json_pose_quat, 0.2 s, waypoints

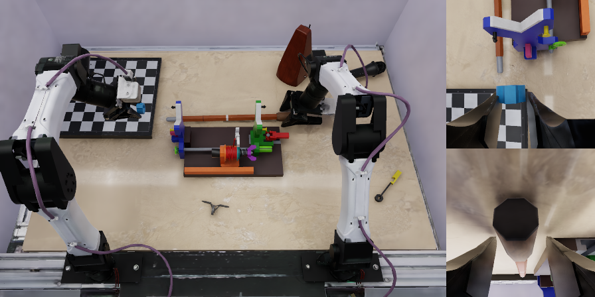R 454 -202 16, -1 23 -97, -100 1 1, 56. L 373 215 184, 14 -79 -60, -97 1 -25, 27. Camera -165 -13 957, 48 1 -88, 0 -100 -1
{"right": {"position": [0.454, -0.202, 0.016], "rotation": [0.079, -0.699, 0.706, 0.084], "gripper": 0.056}, "left": {"position": [0.373, 0.215, 0.184], "rotation": [0.230, 0.589, -0.672, 0.385], "gripper": 0.027}}

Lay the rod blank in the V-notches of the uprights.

{"right": {"rotation": [0.079, -0.700, 0.705, 0.084], "gripper": 0.016}, "left": {"rotation": [0.229, 0.589, -0.672, 0.385], "gripper": 0.016}}
